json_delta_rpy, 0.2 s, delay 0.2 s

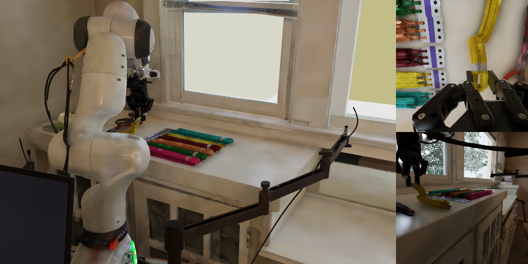R 633 161 65, -1 -1 -100, 29 96 -1, 30. Camera -790 -459 513, 92 24 -32, 25 -97 1

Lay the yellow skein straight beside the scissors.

{"arm": {"position": {"x": 9.1, "y": -3.0, "z": -6.9}, "grip": 0.00}}
